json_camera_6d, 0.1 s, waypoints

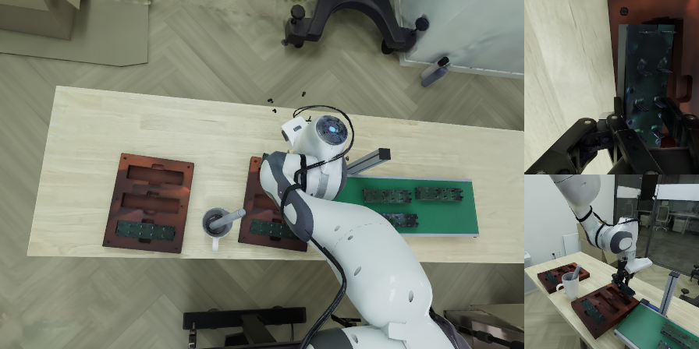R 81 -27 978, -18 19 97, -23 95 -23, 42. Camera 1004, 18 -20 -96
{"arm": {"position": [0.081, -0.027, 0.978], "rotation": [0.957, 0.264, 0.122, -0.232, 0.946, -0.228], "gripper": 0.042}}

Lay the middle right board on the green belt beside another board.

{"arm": {"position": [0.112, 0.001, 0.915], "rotation": [0.958, 0.262, 0.115, -0.228, 0.943, -0.244], "gripper": 0.003}}
